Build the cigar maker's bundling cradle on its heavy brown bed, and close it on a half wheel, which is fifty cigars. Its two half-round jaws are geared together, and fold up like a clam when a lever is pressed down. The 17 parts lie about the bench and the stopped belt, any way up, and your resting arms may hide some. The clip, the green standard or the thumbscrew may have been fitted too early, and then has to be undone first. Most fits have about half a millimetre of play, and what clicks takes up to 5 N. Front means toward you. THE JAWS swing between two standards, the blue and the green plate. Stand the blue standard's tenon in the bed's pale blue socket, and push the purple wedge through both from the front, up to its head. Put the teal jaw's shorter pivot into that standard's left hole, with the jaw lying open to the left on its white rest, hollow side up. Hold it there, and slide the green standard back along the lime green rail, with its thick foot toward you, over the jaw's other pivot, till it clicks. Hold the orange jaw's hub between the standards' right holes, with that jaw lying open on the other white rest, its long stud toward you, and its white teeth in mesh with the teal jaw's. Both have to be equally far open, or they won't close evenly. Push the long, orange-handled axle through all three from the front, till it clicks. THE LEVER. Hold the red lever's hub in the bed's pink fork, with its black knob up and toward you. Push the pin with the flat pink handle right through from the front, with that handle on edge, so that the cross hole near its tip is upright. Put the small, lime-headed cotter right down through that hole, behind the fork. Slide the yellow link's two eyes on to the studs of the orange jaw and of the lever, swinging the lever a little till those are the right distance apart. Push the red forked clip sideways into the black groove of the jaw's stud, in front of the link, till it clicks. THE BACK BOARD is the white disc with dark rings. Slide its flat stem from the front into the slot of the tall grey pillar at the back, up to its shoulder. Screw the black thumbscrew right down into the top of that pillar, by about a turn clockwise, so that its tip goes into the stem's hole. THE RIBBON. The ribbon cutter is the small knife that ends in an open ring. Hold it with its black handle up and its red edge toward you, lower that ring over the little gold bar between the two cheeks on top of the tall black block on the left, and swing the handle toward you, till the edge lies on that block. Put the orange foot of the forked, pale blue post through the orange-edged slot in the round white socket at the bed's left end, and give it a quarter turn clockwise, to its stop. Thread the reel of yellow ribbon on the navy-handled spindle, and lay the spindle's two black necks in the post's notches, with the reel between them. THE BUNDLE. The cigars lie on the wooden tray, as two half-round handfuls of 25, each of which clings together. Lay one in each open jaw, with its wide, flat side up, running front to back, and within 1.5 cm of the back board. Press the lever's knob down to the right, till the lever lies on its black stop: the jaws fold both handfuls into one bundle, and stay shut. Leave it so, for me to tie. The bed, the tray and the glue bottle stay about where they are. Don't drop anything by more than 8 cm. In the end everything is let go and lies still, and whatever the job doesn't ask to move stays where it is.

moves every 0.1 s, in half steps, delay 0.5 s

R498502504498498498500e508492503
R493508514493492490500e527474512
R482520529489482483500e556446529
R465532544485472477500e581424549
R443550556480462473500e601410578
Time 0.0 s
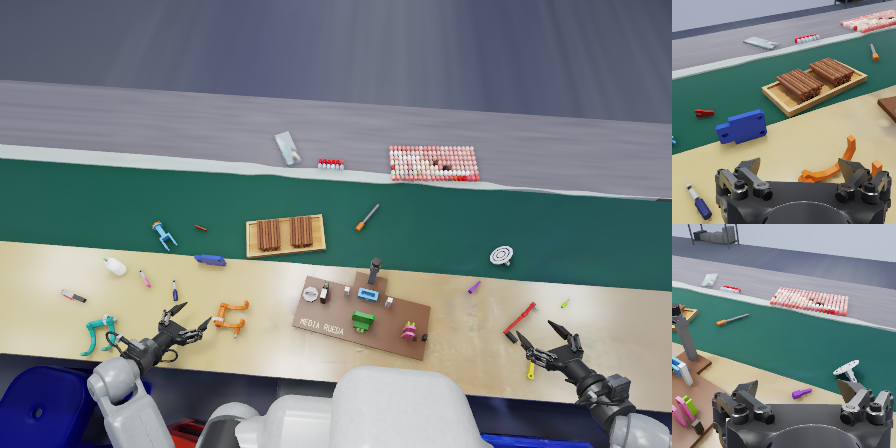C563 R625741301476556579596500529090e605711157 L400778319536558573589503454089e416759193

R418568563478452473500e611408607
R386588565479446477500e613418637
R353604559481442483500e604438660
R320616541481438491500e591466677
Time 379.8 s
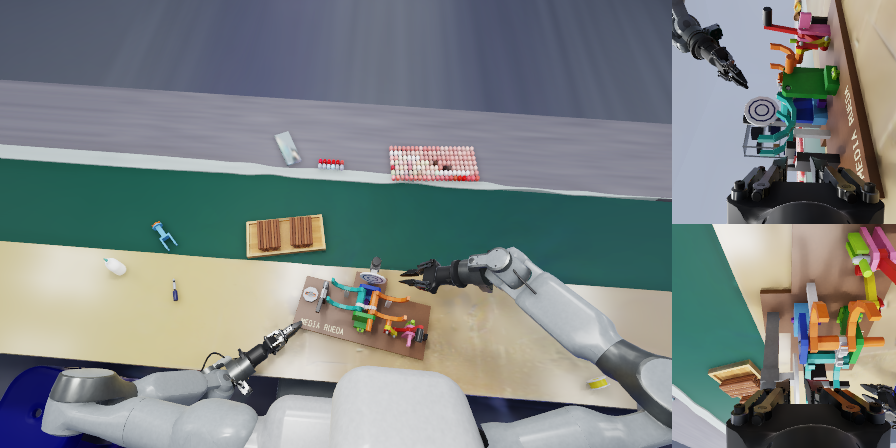C563 R547762337432571518474499403019e639669253 L472790308577505563500600492027e368708252

L498498494
hold
hold
hold
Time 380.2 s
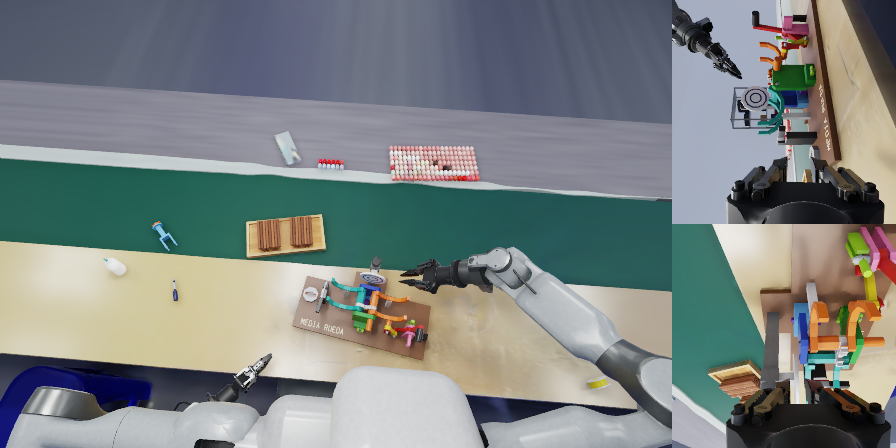C563 R547762337432571518474499403019e639669253 L453789286568513572492599490027e365697244

L496502504502498500500e500504500
L491506523502494500500e500510502
L485516551502490500500e500516502
L477520580502484500500e502522504
L470522602504478500500e502530504
L463520622506474498500e504538504
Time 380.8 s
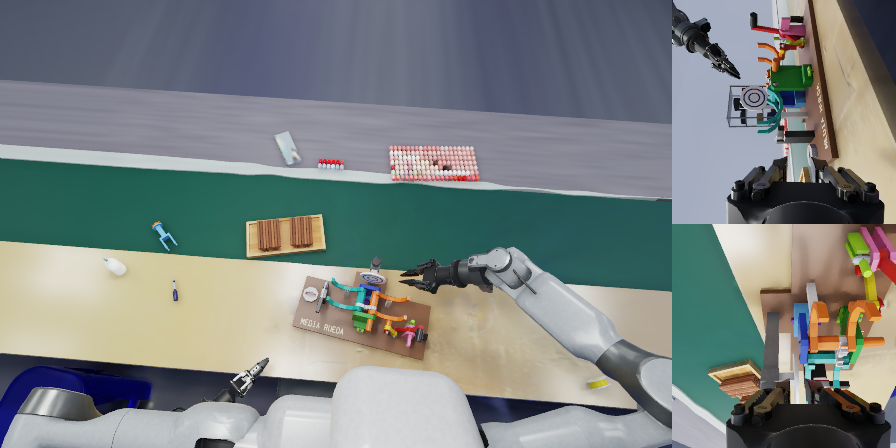C563 R547762337432571518474499403019e639669253 L452788284568514572491599489027e365695244

L454518639506468496500e506546504
L441514654505462492500e508550503
L432506661505458486500e510554505
L420496665503454482500e512556503
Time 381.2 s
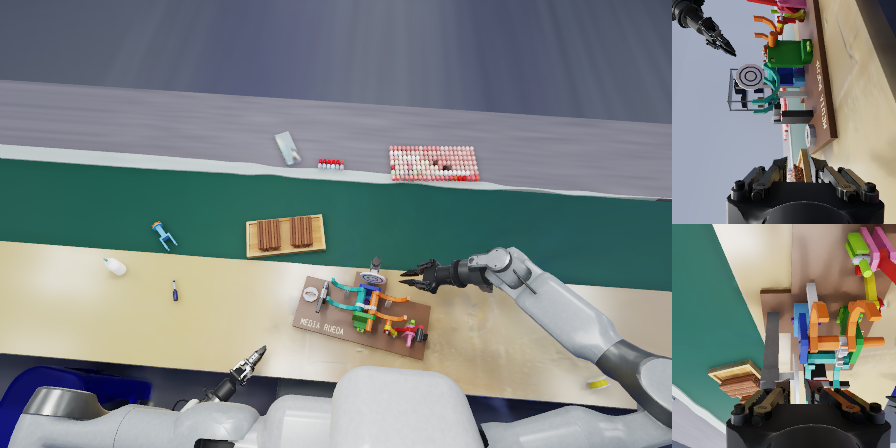C563 R547762337432571518474499403019e639669253 L449791296560513579493599489027e366699245

L408490664503450476500e514558503
L397482657504448470500e518562503
L389482643504446464500e522564501
L378482628501444458500e524564499
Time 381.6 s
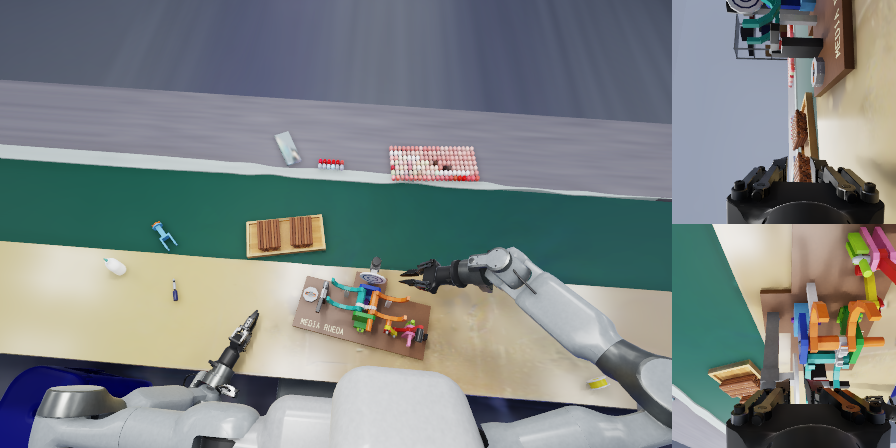C563 R547762337432571518474499403019e639669253 L438795325539508592501600491027e367708245

L372486608501444450500e526564496
L369492588505444446500e528562496
L372500568504446442500e532562496
L377510550504450438500e532558494
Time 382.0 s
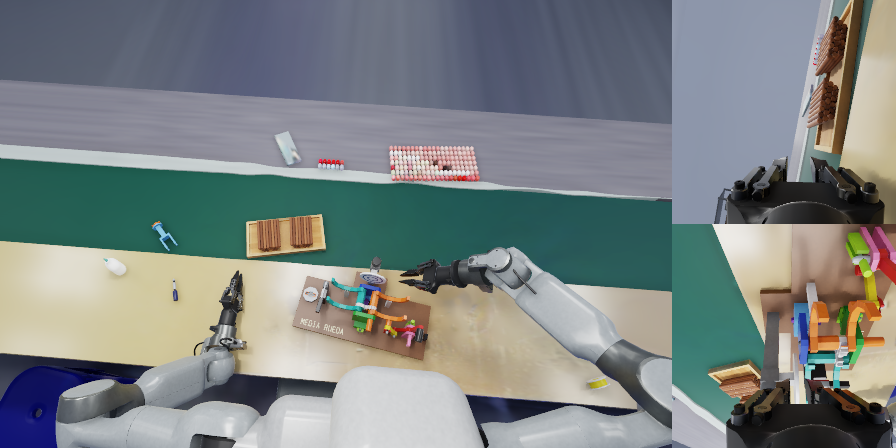C563 R547762337432571518474499403019e639669253 L419794357505504600523597495027e370721246

L382512533508452437500e532552492
L393522517510454437500e534550492
L406528506510458439500e534548492
L416530499511462443500e532542492
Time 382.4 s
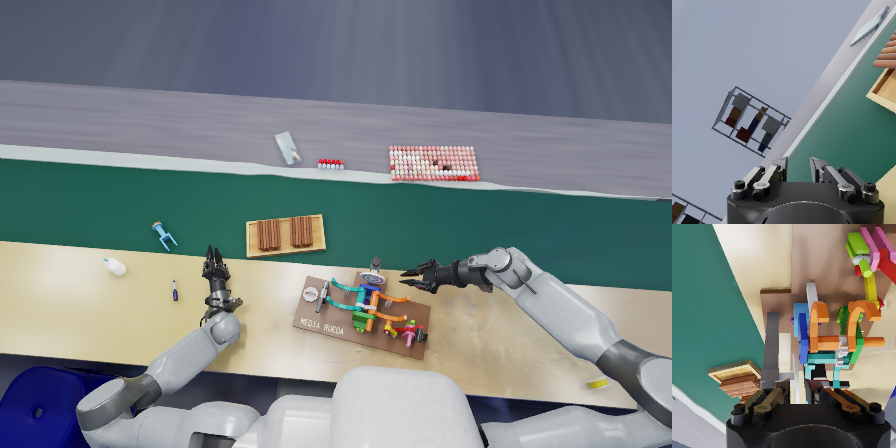C563 R547762337432571518474499403019e639669253 L394793377468509594557582511027e376733246

L427530492513466447500e530538492
L439528490513470453500e528532492
L451528487512474459500e524526493
L461522488510478467500e520520495
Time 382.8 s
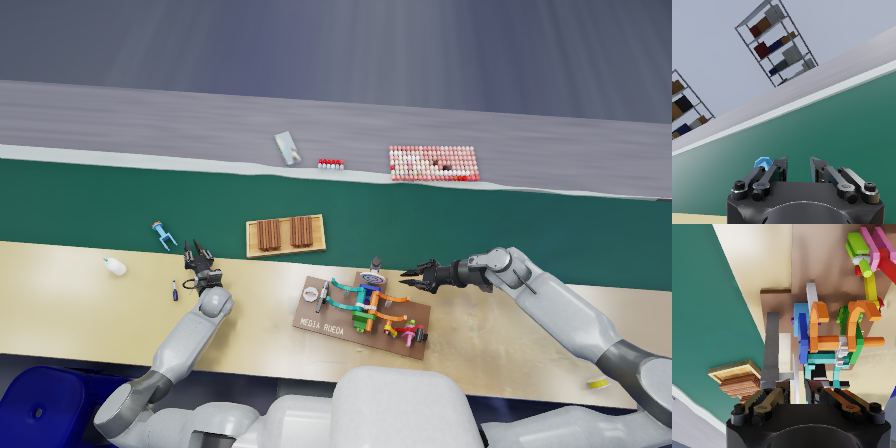C563 R547762337432571518474499403019e639669253 L373797383447526580579548537027e382744244

L471516490507484478500e514516497
L484510495503492486500e508508498
L492504497502496494500e504504498
L496502498
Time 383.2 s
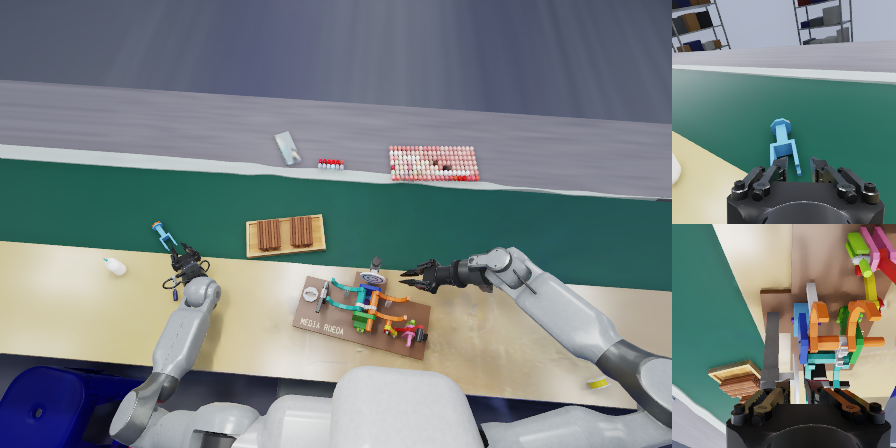C563 R547762337432571518474499403019e639669253 L360803382442541570580514558027e388751243

hold
hold
hold
hold
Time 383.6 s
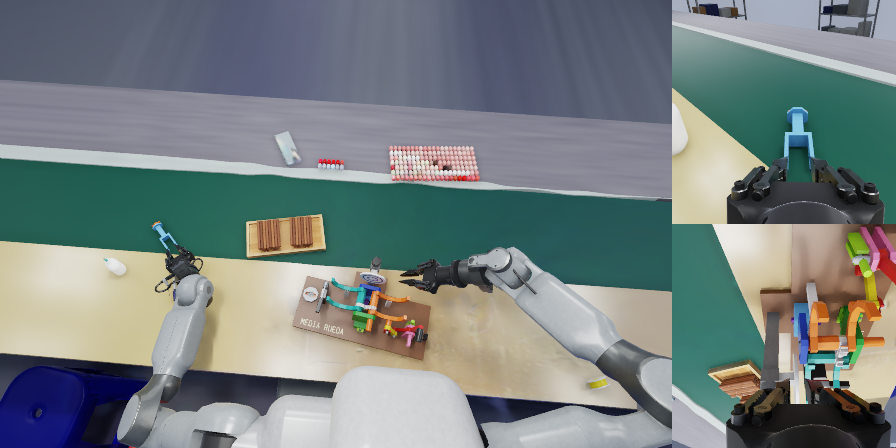C563 R547762337432571518474499403019e639669253 L356805381442546567576500565027e391754242

L494504506500500500525
L491508513500500500525
L491510515500500502518
L493510514500500502505
L493510512
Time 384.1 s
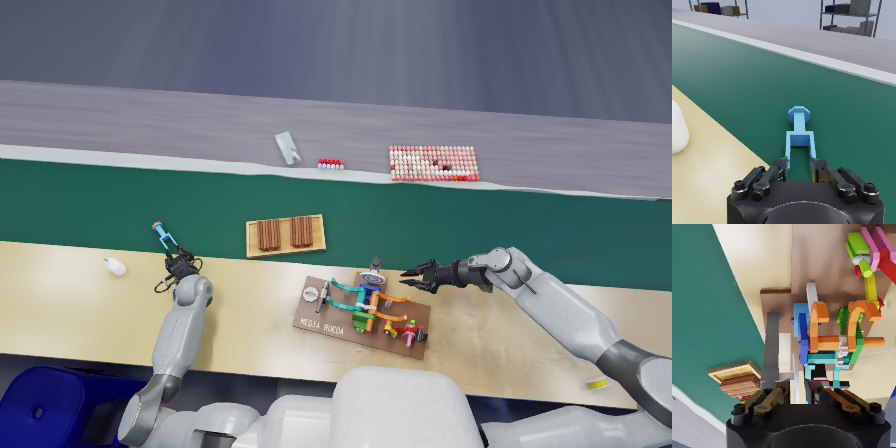C563 R547762337432571518474499403019e639669253 L355806381442546567575500566027e391754242

L493506512
L495506510
L497506508
L494506506
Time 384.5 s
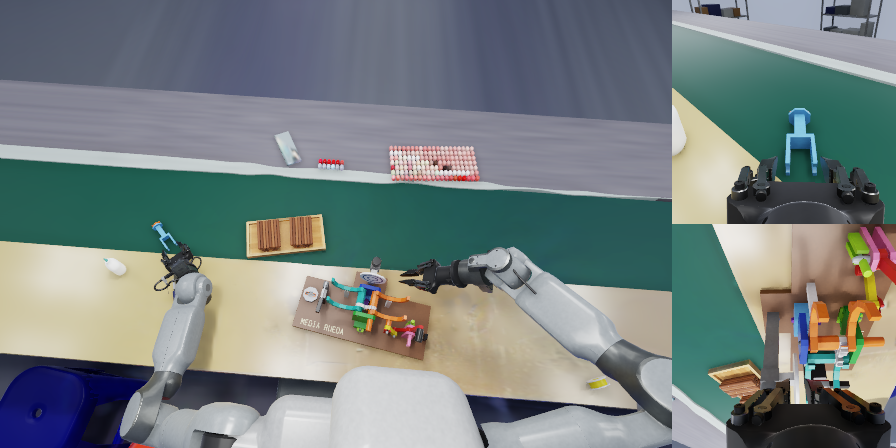C563 R547762337432571518474499403019e639669253 L354807383441546567575500566052e391755244

L495504508
L495504508
L497506508
L494506506
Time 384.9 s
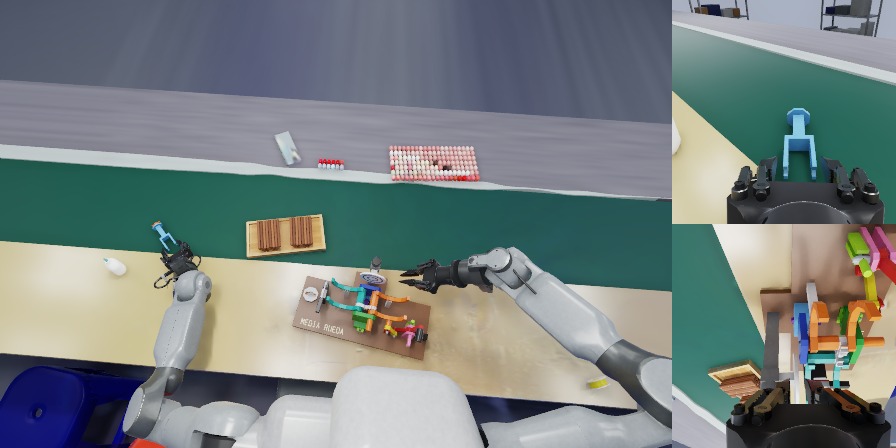C563 R547762337432571518474499403019e639669253 L352808385441546567575500566052e392755247

L494506506
L494504506
L497504508
L497504508
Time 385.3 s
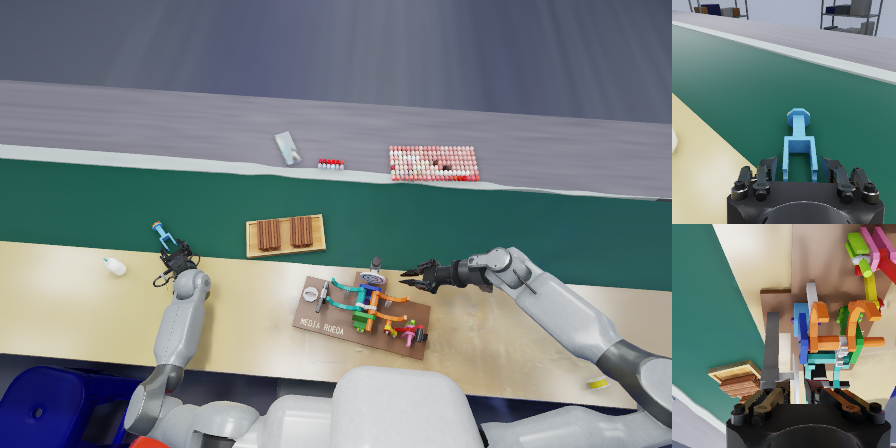C563 R547762337432571518474499403019e639669253 L351809386441546567575500566052e393755248

L495506508
L496504504
hold
hold
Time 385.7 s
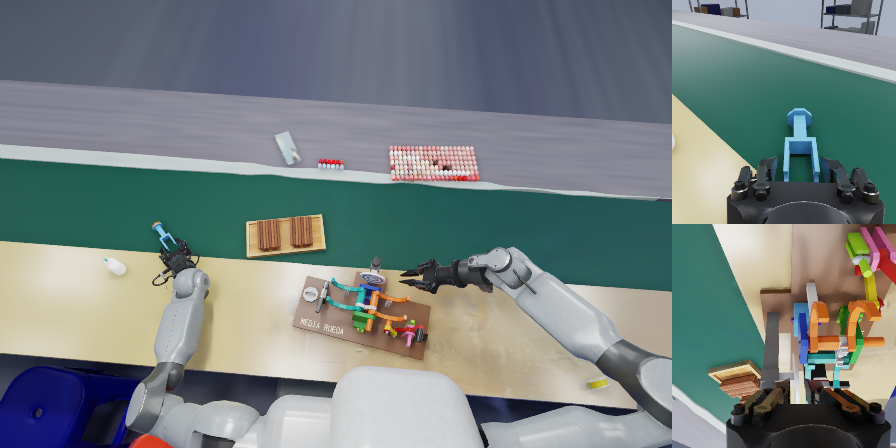C563 R547762337432571518474499403019e639669253 L350810388441546567575500566052e393755250

hold
hold
L502500502500502500460
L502500502500500500460
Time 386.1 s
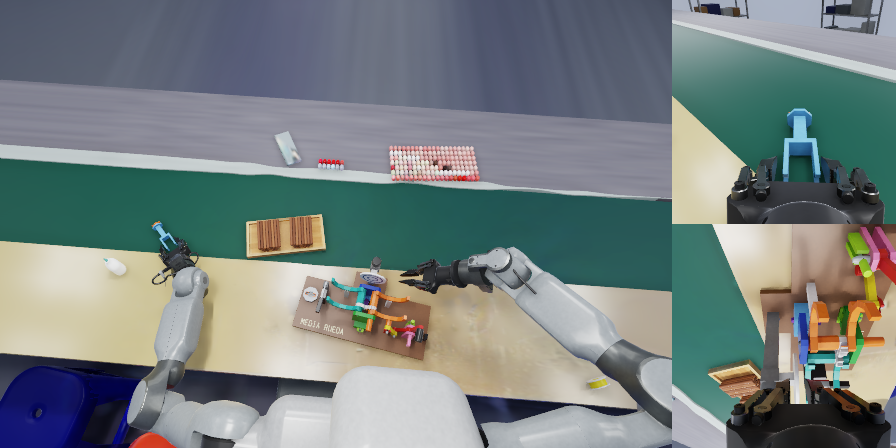C563 R547762337432571518474499403019e639669253 L349811389441546567575500566052e393756251

L500500500500500500460
L500500500500500500464
L500500500500500500464
L500500500500500500464
hold
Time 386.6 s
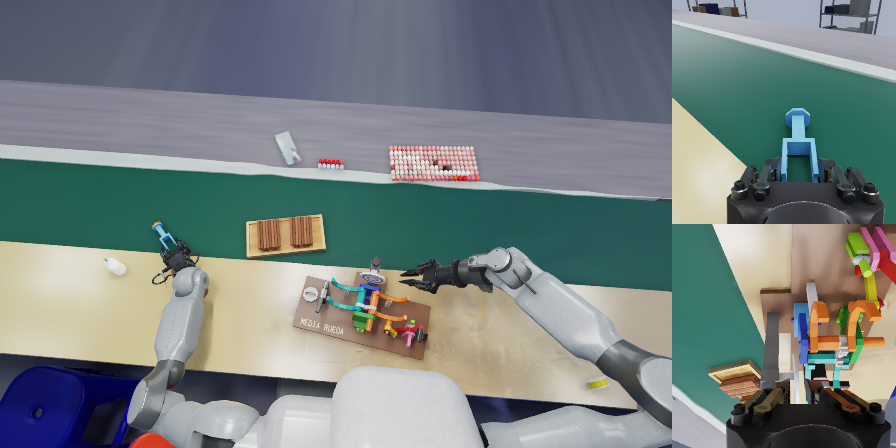C563 R547762337432571518474499403019e639669253 L349811389441546567575500566039e393756251

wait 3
L496490500500502502490e496496496
L484466501501508512490e483486489
L472430504501518524490e468474476
L468396508502526534490e456458467
L477370511501534544490e446442461
L499352516497544552490e437426460
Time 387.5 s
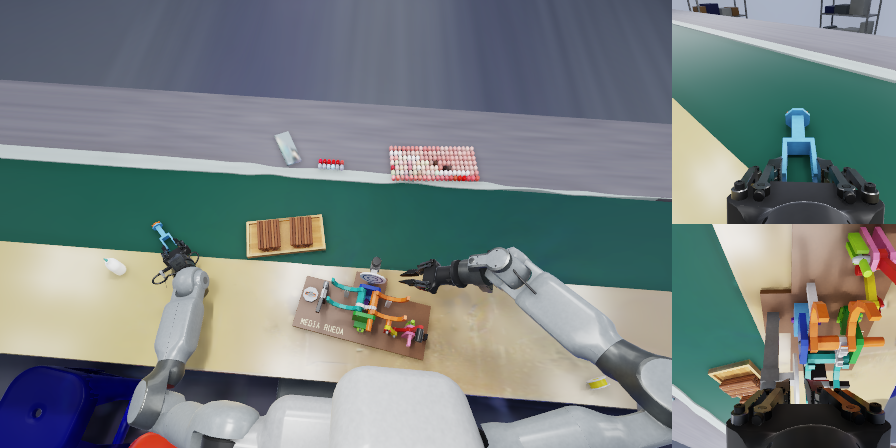C563 R547762337432571518474499403019e639669253 L349811389441546567575500566037e393756251

L533348518492552561490e435410460
L571350520486558567490e438396466
L615370519480564569490e443384477
L651396515476568572490e449374491
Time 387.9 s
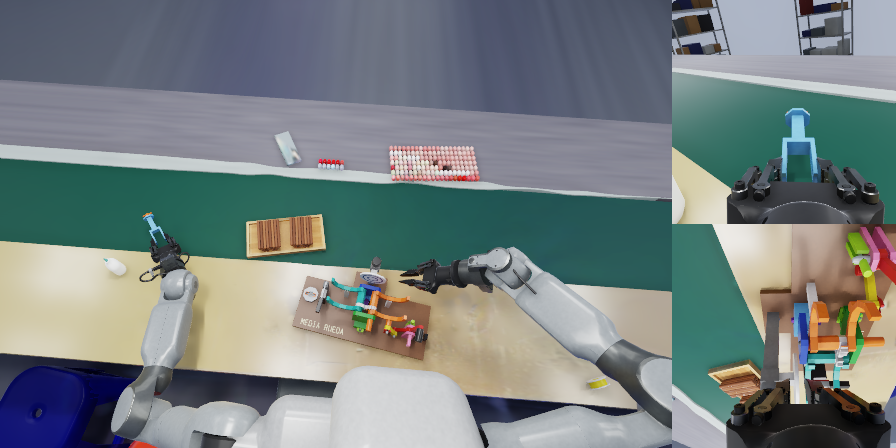C563 R547762337432571518474499403019e639669253 L344795390444534576583516554037e386748246

L681430503471572574490e460368504
L698468486467572576490e471368520
L704500467467570576490e482374535
L701528450468568572490e495382548
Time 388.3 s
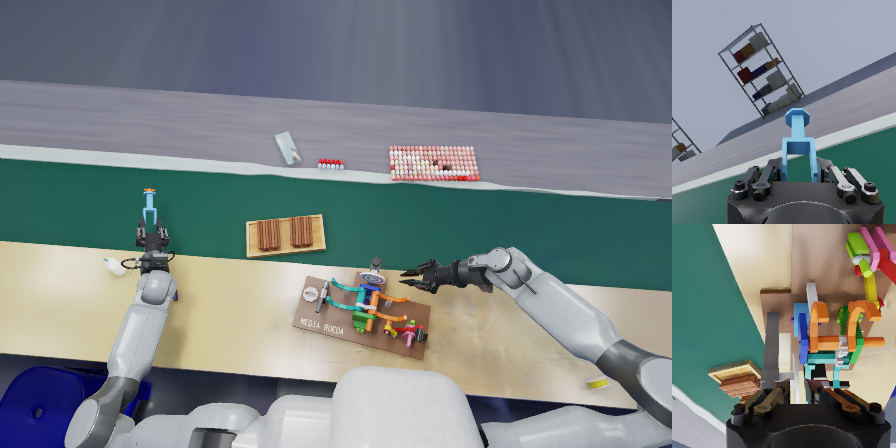C563 R547762337432571518474499403019e639669253 L350769393461521590582551524037e375733239

L690548436468566568490e506402558
L664556426472560562490e512414561
L646554423477554555490e518424565
L620552424481548547490e522440561
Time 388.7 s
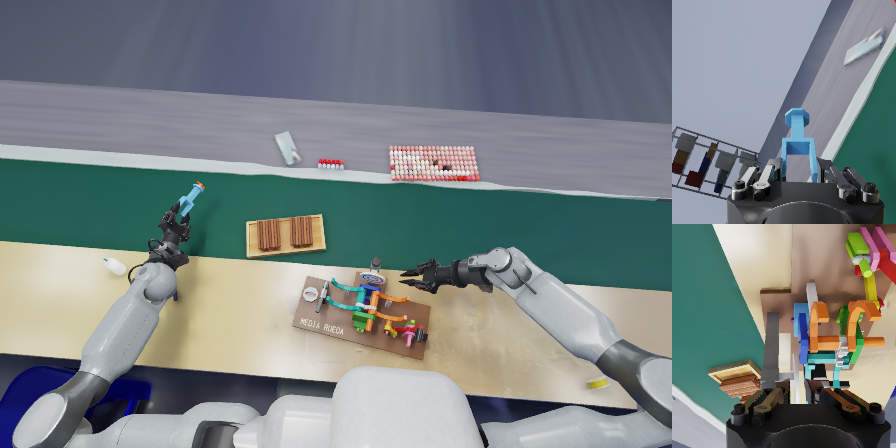C563 R547762337432571518474499403019e639669253 L388754393499531595535589471037e366704241

L596544434486540537490e521456553
L567532450491528525490e516470539
L540520467495516514490e511484523
L517506487498506506490e505494510
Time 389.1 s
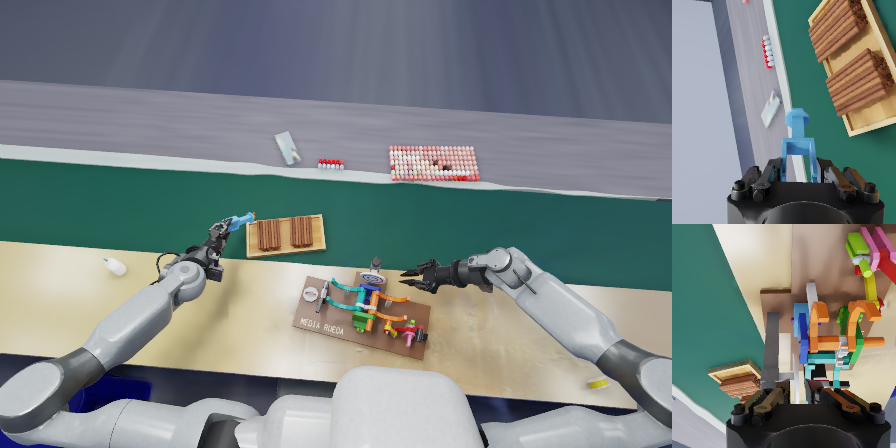C563 R547762337432571518474499403019e639669253 L422764380518555581472582450037e367683252

L506498498
hold
hold
hold
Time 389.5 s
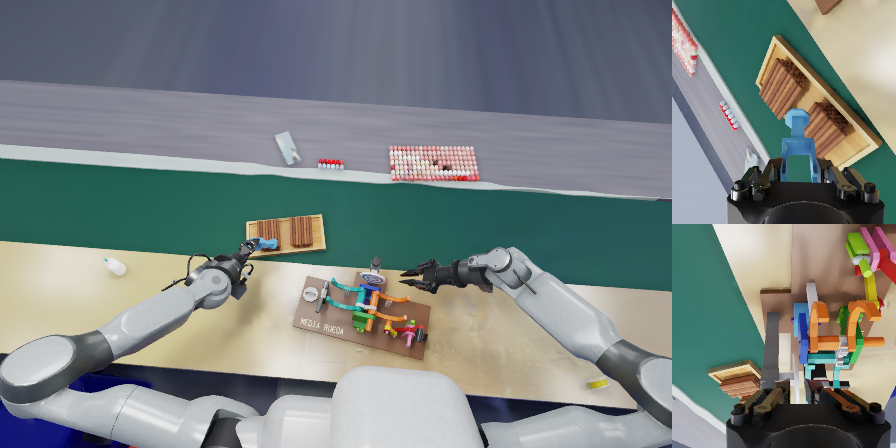C563 R547762337432571518474499403019e639669253 L439772368522567571442568454037e371674262

L514500495498508506490e505492510
L547504479493524520490e520470539
L587510455488544541490e545446575
L620518430487564555490e571434604
L635524412490574563490e594438620
L630526404494576562490e608454622
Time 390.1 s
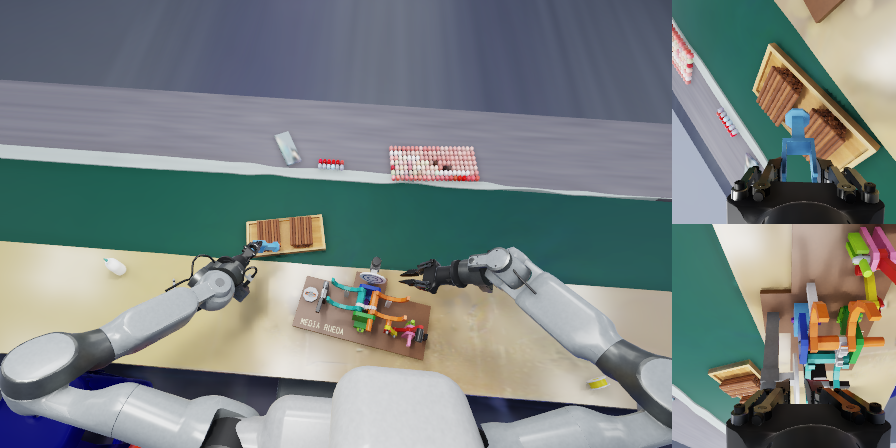C563 R547762337432571518474499403019e639669253 L440772367522568570440566455037e371674263

L622522404497572554490e609472609
L597516420501558542490e595486586
L565510446501538524490e563496554
L528504474501516510490e527500522
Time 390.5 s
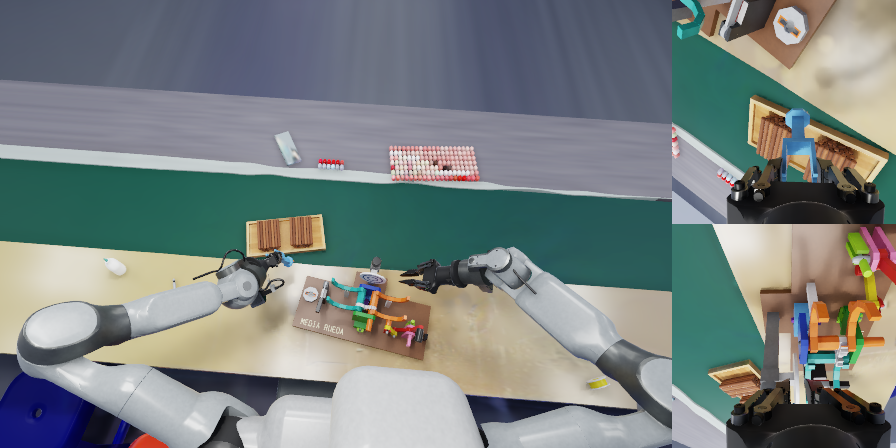C563 R547762337432571518474499403019e639669253 L457775357520580557410538477037e382663279

L504502494
hold
hold
hold
